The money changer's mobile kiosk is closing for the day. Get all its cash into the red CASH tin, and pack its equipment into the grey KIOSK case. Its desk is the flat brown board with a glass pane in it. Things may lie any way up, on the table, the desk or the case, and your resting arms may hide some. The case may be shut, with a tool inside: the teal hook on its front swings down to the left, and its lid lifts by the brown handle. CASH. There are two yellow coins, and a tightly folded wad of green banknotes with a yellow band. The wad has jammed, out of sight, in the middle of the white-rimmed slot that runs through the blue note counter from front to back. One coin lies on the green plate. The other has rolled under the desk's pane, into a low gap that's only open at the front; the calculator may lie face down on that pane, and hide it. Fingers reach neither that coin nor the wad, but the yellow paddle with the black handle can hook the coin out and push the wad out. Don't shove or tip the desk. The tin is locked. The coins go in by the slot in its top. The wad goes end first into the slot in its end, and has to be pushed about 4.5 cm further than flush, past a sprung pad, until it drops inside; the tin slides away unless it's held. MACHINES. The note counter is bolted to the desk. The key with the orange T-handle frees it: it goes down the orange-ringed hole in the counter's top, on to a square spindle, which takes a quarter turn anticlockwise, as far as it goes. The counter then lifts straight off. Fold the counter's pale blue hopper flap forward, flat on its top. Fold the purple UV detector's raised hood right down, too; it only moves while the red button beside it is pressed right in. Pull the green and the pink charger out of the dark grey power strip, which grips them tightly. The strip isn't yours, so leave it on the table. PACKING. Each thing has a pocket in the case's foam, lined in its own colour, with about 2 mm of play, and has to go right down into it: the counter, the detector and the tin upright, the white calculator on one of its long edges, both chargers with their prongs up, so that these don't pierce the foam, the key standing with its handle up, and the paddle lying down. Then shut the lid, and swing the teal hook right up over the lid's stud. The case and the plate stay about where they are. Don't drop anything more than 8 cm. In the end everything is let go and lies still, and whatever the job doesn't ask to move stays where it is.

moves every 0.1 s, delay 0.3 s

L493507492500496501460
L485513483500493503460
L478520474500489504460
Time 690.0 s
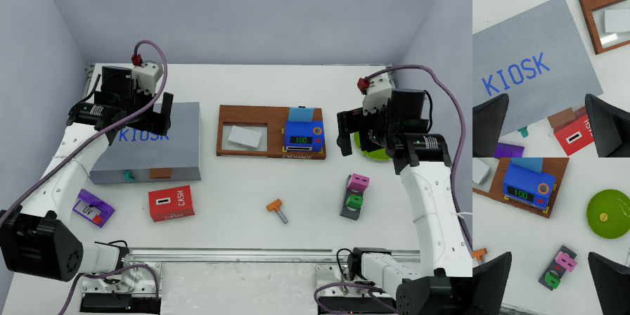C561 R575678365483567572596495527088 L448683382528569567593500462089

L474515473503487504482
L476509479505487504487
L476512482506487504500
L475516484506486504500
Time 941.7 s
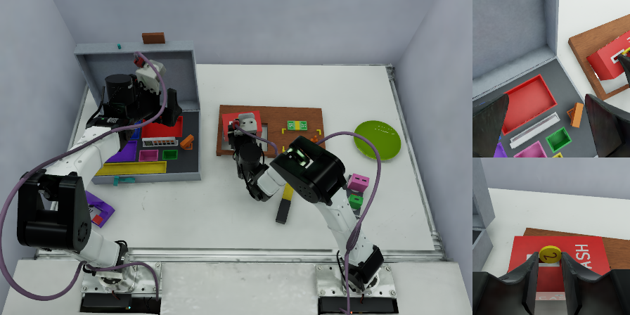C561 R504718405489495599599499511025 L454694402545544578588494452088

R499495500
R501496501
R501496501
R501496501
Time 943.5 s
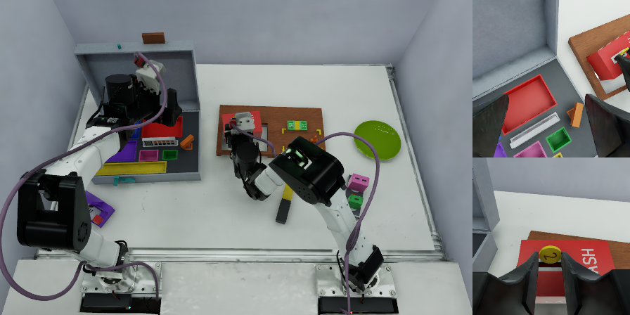C561 R502717405488494599599499512025 L454694402545544578588494452088

R501508501
R501509500
R501510499
R501511499
R501513499
R501513499
R501513498
R501513499
R501513499
R501513499
R501513499
R501511499
R501506500
hold
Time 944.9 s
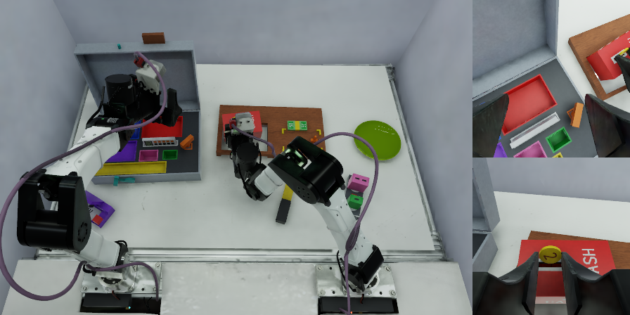C561 R502719405488494599599498512025 L454694402545544578588494452088

hold
hold
hold
hold
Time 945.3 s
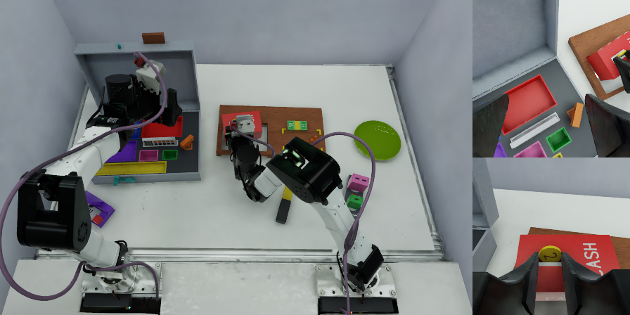C561 R502720405488494599599500512025 L454694402545544578587494452088

hold
R500501500499501499519 L507502501500504502500
R500501500499500499519 L514504501499508505500
R500501500499500499517 L523507502499514508500
L532505503499519511500
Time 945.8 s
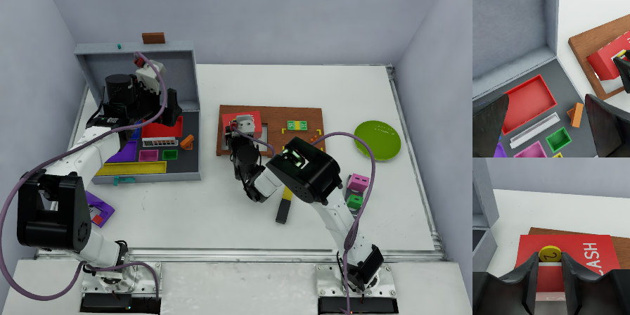C561 R502720405488494599599500512026 L454694402545544578587494452088

R500499500 L536502504500522512500
R500496500 L537501503500523513500
R500488500 L536503501500524513500
R500480500 L535506499499524514500
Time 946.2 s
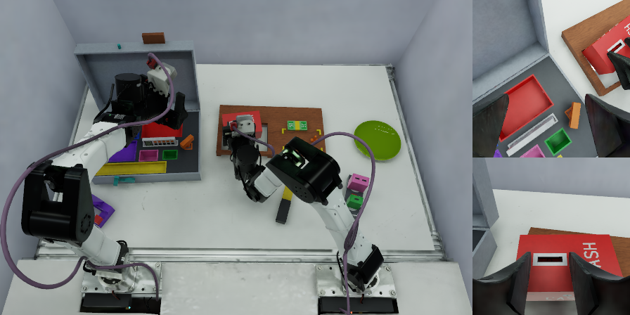C561 R502720405489494599599500511043 L461698403552549570580500441088

R501468491 L535510498498524514500
R503456483500498499500 L535513498498524514500
R505454470500497500505 L532516497498522513500
R503459460500495500505 L528518496498520512500
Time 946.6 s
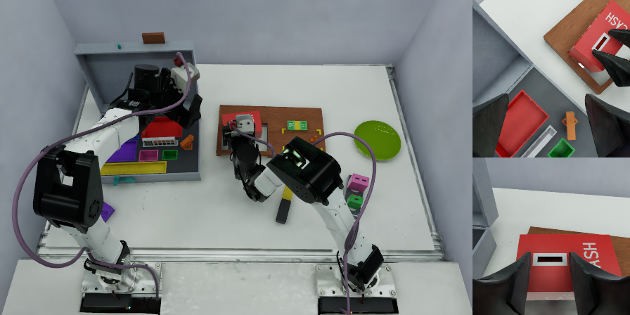C561 R502719405488496599599498511043 L471700404559556558565510425088

R502469455499495499500 L524517495498518510500
R503477454498494498500 L523515497499518509500
R505478455498495497500 L524514497499517509500
R507477455498495498500 L525514497499517509500
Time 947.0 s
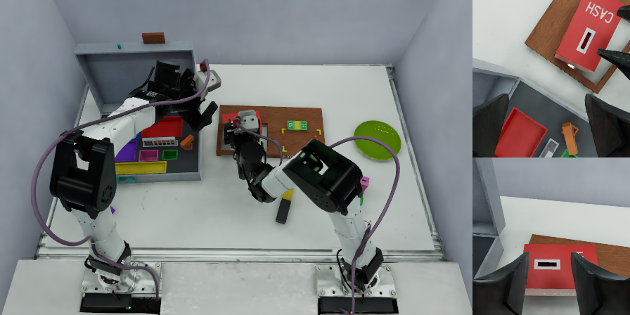C561 R504707396485495599599499515047 L480707404561564546549515414088

R507475455499496498500 L526514497498517509500
R507477454498495498500 L525515497498517509500
R508479454498496498500 L523515497498517509500
R512482455497494496500 L522519496498516509500
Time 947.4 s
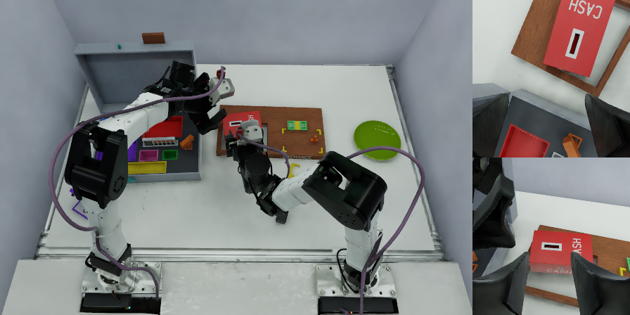C561 R504700383479498598598497521047 L487712405562570537534519408088

R515485455496492495500 L523522495498516509500
R514493468496494495500 L517516495498512507500
R518502481495489493500 L512515495498508505500
R521513491494484491500 L507512497499505503500
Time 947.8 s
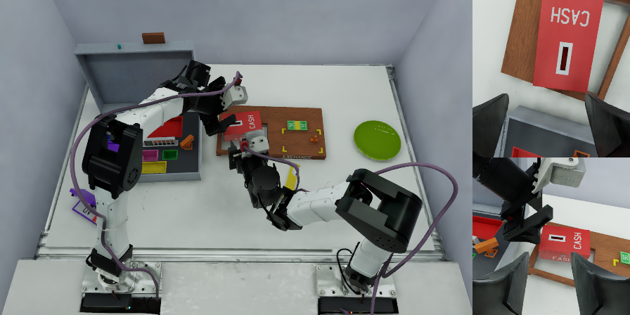C561 R506692369473499596596497527047 L494719406561575527519520404088

R528521495492478488500 L505506499499503502500
R529518498492475489500 L504503500
R523516495491471489500 L504498500
R518521491490468488500 L505495500
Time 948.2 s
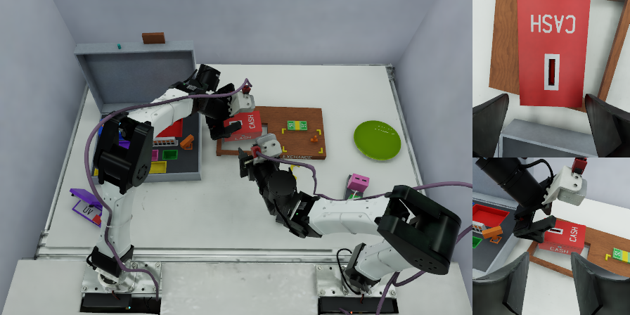C561 R514691366465504593593493535047 L496724405559577522512519403088

R517526488490466486500 L504494500
R516528486490465486500 L504494500
R516527484490464487500 L503495499
R515523483490463488500 L501500498
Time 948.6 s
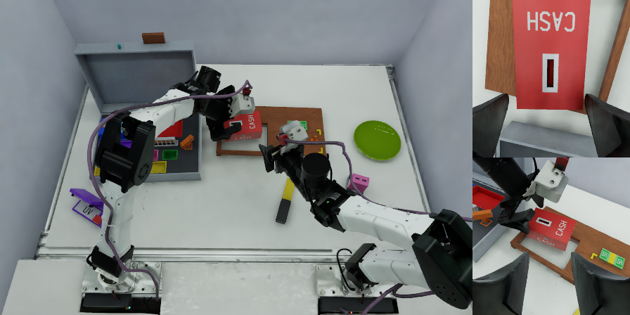C561 R525691370449512585585491553047 L496725405559578522512519402088

R514514485492463490500 L499503497
R514508486494462492500 L499503498
R515511485493462492500
R517514483492463492500
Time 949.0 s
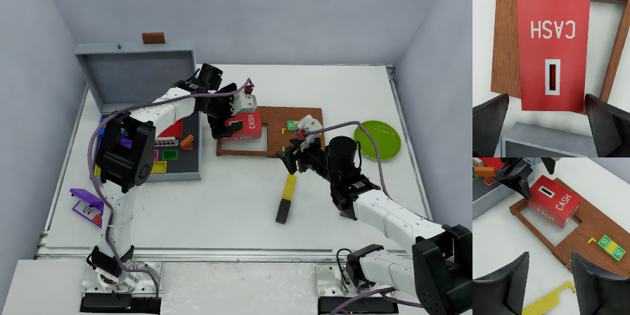C561 R536699370433528568569490572047 L497723405559578522510519402088

R517514483492464493500
R517515483492465494500
R514519491492470496500
R510523499493474498500
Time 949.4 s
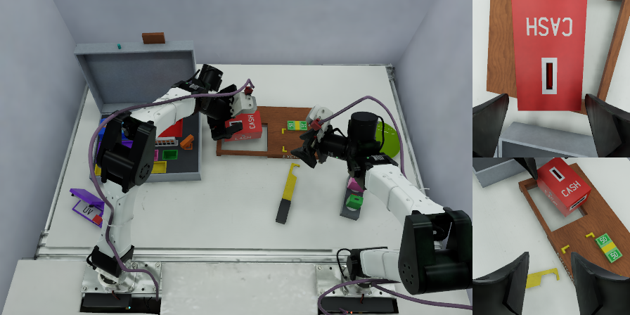C561 R544701373421540546546491588047 L497724405559578521510518402088

R503519498495480501500
R500516505497485503500
R500512512498488504500
R500511524499490504500
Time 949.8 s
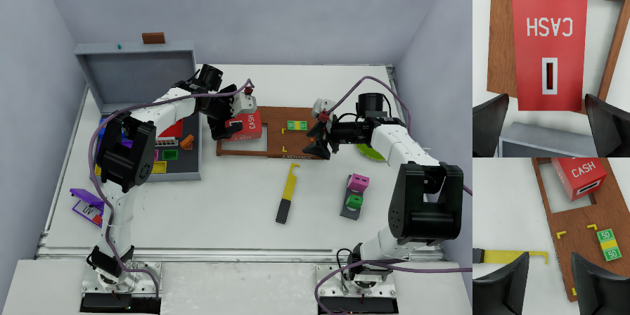C561 R550709379417549524525495597047 L497724405559578521510518402088

R502514529498491504500
R502515528498492504500
R502514527497493504500
R502514526497493504500
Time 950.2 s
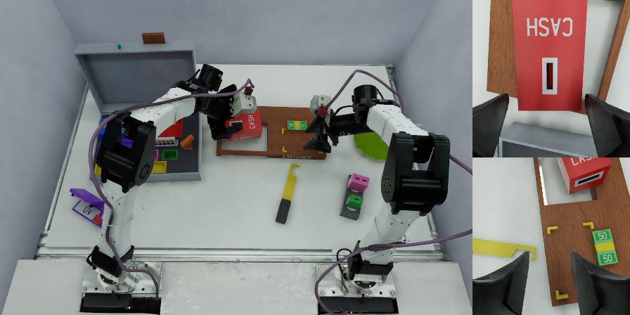C561 R552715388416551517517495598047 L497724405559578521510518402088

R502513524496494504500
R502511519496494503500
R501509512495495503500
R500503502495496503500
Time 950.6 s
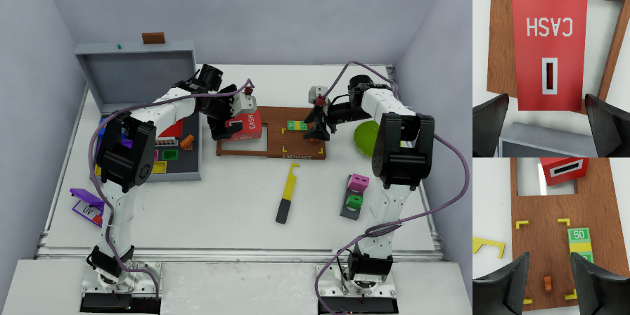C561 R554721401415552512511495599047 L497724405559578521510518402088

R500503499495497503500
R500502498495497503500
R501503501496498503500
R501504500496498503500
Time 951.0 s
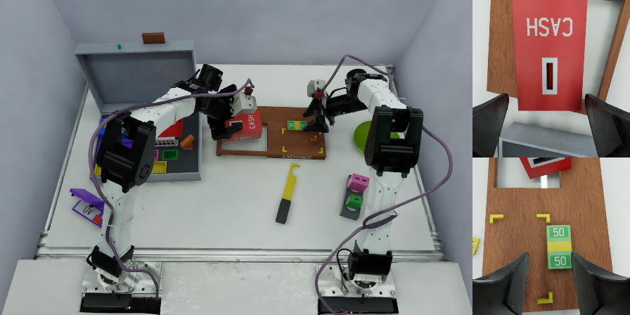C561 R554724407415552509508496600047 L497724405559578521510518402088

R501504498495498503500
R501502498496498503500
R500502499496498503500
R500502497495498502500
